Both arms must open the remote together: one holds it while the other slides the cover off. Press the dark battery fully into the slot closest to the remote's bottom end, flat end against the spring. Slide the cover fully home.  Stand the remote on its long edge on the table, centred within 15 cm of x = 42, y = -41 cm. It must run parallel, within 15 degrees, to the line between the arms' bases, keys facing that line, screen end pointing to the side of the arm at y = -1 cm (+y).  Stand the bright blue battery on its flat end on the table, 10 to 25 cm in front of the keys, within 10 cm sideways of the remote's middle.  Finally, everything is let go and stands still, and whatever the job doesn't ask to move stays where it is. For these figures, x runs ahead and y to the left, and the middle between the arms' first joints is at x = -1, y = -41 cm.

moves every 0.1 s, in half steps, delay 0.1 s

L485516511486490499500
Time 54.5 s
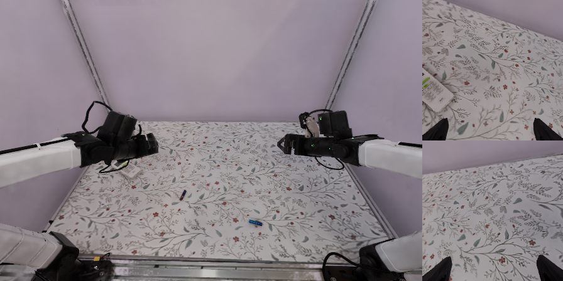C540 R570625391467560573594529519092 L440621386512566574596472509092

L469532522472482498500
L454546533462472496500
L447540541459466493500
L448532535459464489500
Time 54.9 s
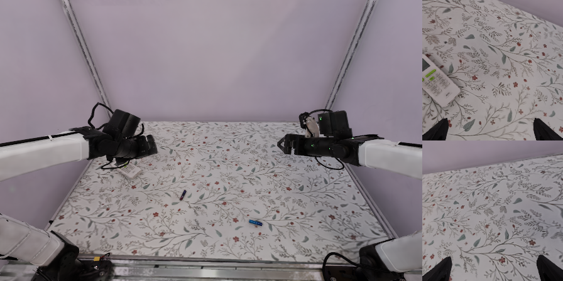C540 R570625391467560573594529519092 L435628388506576565595476520092

L450532529459464487500
L447534523457464487500
L447538519457462487500
L447538515457462489500
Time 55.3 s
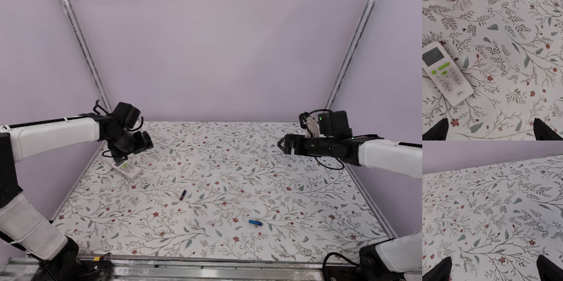C540 R570625391467560573594529519092 L428634394499588548589478540092

L447536513457460489500
L446534509457460487500
L444534508457458487500
L460522499469468490500
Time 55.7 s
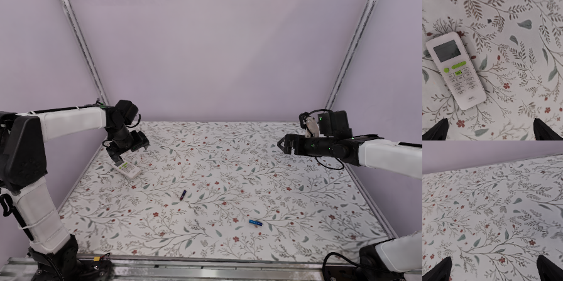C540 R570625391467560573594529519092 L420641398497596529579485560092

L464520494471470492495
L469514492473472492495
L468512502475472492500
L470510502480478493500
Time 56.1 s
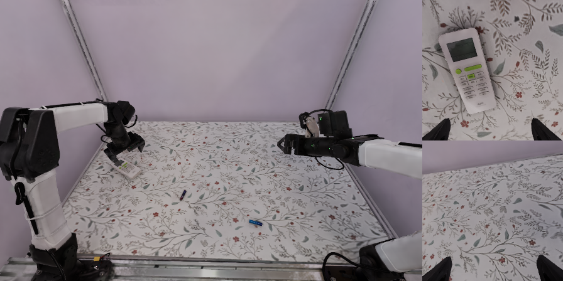C540 R570625391467560573594529519092 L415646398497599515569491571087

L474508494482480495500
L480504493484482495500
L480502497484482495500
L478504499484482497500
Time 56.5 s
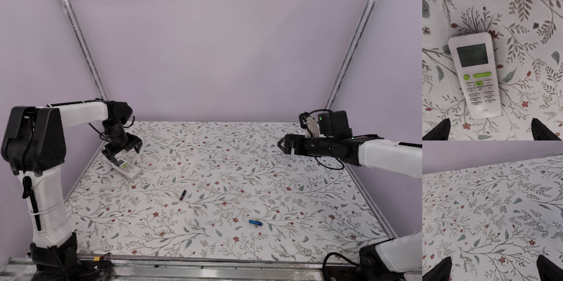C540 R570625391467560573594529519092 L412648399498600507563496578087

L476506498484482497500
L476506496484482497500
L480502495486484497500
L484498497490488497500
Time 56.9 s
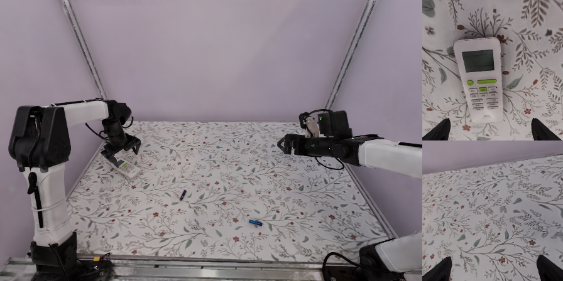C540 R570625391467560573594529519092 L410650399499600502559499581087

L488494495494490498500
L490492495494492498500
L490492497496494498500
L490492497496494498500
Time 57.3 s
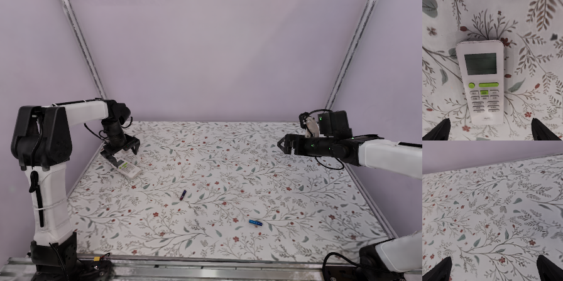C540 R570625391467560573594529519092 L409651399500600500557500582087

L492494497496494500500
L494498496
hold
hold
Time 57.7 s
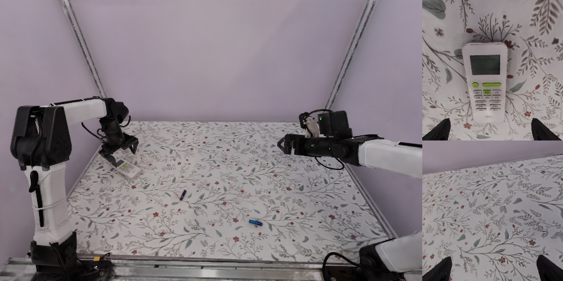C540 R570625391467560573594529519092 L408650399500600499555501584087

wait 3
L500514502
L500526500
L500540498502498500500
L500552494
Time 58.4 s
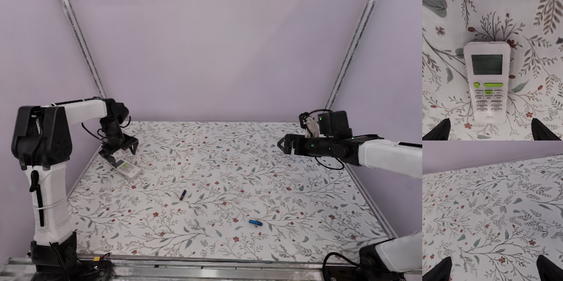C540 R570625391467560573594529519092 L408651399500600498554502584087

L500546494
L500542498
L498538500
L498540496500498500500
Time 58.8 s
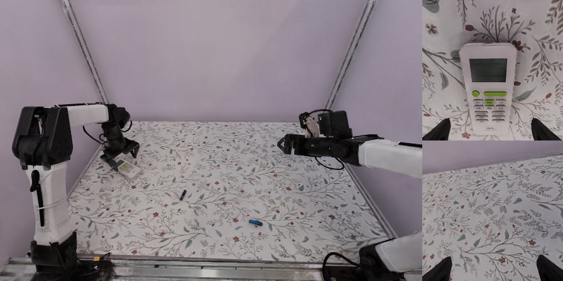C540 R570625391467560573594529519092 L408655398500600498554502584087

L498534496
L498532496
L498530494
L497532492
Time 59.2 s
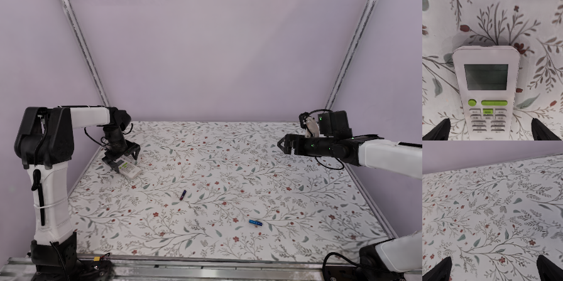C540 R570625391467560573594529519092 L408659398500600498553502585087

L497534492
L497534492500498500500
L497528492
L497522492
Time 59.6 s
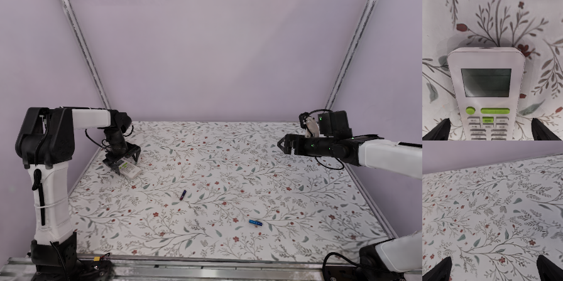C540 R570625391467560573594529519092 L408661398500600498553502585087

L498516494
L498514494
L497514492
L497512492
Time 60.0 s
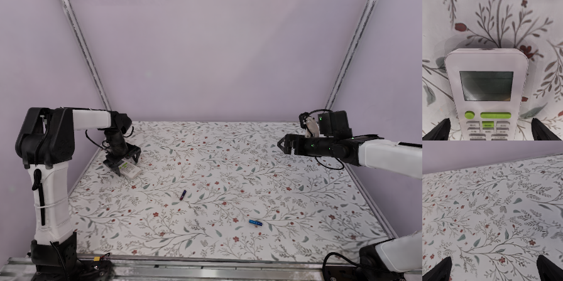C540 R570625391467560573594529519092 L408663398500600498552502585087

L498506496
hold
hold
hold
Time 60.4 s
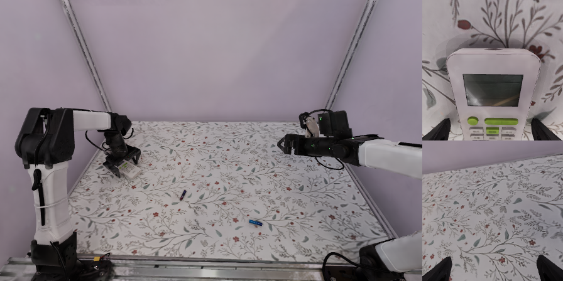C540 R570625391467560573594529519092 L408663397501600497552502585087

L500500502500500500460
L500500500500500500460
L500500498500500500460
L500500498498500500476
